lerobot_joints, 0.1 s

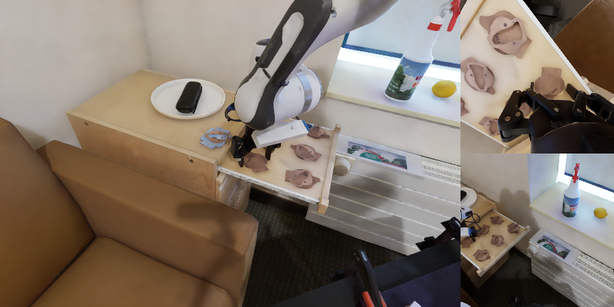R joints 22 47 -1 -112 4 159 8, 545 205 -37, -2 1 -100, -13 99 2, 84. Camera 45 432 492, 70 -21 -68, -24 -97 5
{"j1.pos": 22.2, "j2.pos": 46.9, "j3.pos": -1.1, "j4.pos": -112.2, "j5.pos": 4.0, "j6.pos": 158.7, "j7.pos": 8.2, "grip.pos": 94}

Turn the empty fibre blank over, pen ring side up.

{"j1.pos": 22.4, "j2.pos": 46.7, "j3.pos": -1.3, "j4.pos": -112.9, "j5.pos": 4.1, "j6.pos": 160.0, "j7.pos": 8.3, "grip.pos": 63}
